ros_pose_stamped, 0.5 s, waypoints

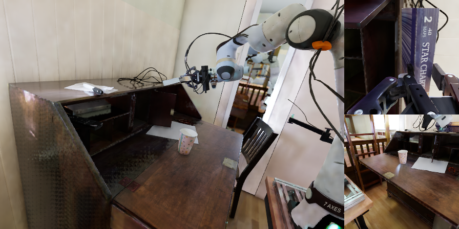R 688 -423 312, 95 -1 -31, 31 0 95, 33. Camera 353 587 434, 32 -89 -33, -91 -39 16
pose: {position: {x: 0.6877, y: -0.4233, z: 0.3117}, orientation: {x: 0.573, y: 0.570, z: 0.415, w: 0.418}}
gripper: {position: 0.0327}

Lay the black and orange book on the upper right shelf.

pose: {position: {x: 0.6818, y: -0.4926, z: 0.2485}, orientation: {x: 0.560, y: 0.520, z: 0.440, w: 0.471}}
gripper: {position: 0.0000}
